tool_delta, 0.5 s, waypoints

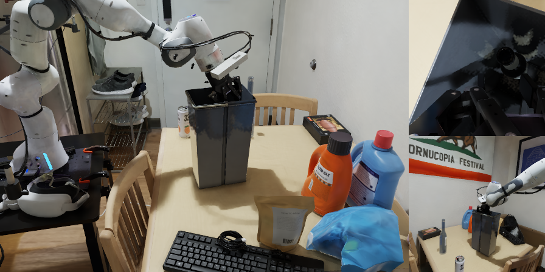R 102 547 1139, 45 89 -9, -73 31 -61, 43. Camera 850, 0 50 86, 100 1 0

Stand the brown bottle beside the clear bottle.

R505523577501501500501
